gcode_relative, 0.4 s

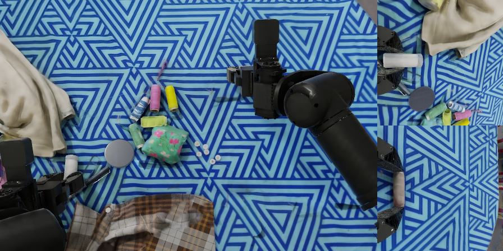R 629 -191 14, 56 -14 -81, -23 -97 0, 60. L 493 252 19, 47 -33 -82, -27 -94 22, 27. Camera 160 86 1098, 33 -9 -94, -27 -96 0

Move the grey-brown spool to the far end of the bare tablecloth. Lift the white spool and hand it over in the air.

T1 G91 G1 X-1.2 Y1.7 Z43.5 A-0.2 B-0.1 C0.1 S48.7
T2 G91 G1 X-0.4 Y-0.2 Z44.2 A-0.3 B-0.2 C0.0 S15.4
